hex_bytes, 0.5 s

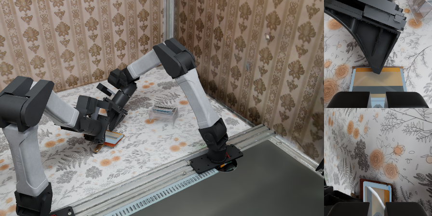R -197 732 965, -57 66 -49, 27 71 65, 0. L -224 748 903, 28 67 69, 92 1 -38, 0. Camera 762, 0 55 84, 100 0 0

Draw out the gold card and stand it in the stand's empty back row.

8068018027FE804806FFF8078117F0808AB080AFFF
